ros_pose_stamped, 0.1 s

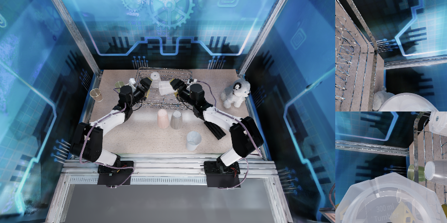R 401 -20 255, 72 68 -15, 3 -24 -97, 72. L 414 112 242, 80 -58 -15, -1 -27 96, 93. Camera -170 1 957, 50 1 -87, 1 -100 0
right_pose: {position: {x: 0.4007, y: -0.0198, z: 0.2549}, orientation: {x: -0.723, y: 0.232, z: -0.316, w: 0.569}}
right_gripper: {position: 0.0719}
left_pose: {position: {x: 0.4140, y: 0.1116, z: 0.2421}, orientation: {x: 0.711, y: 0.265, z: 0.362, w: 0.541}}
left_gripper: {position: 0.0928}

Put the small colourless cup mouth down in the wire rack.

right_pose: {position: {x: 0.4364, y: -0.0009, z: 0.2323}, orientation: {x: -0.817, y: 0.123, z: -0.352, w: 0.439}}
right_gripper: {position: 0.0618}
left_pose: {position: {x: 0.4441, y: 0.1576, z: 0.2047}, orientation: {x: 0.794, y: 0.219, z: 0.416, w: 0.386}}
left_gripper: {position: 0.0930}
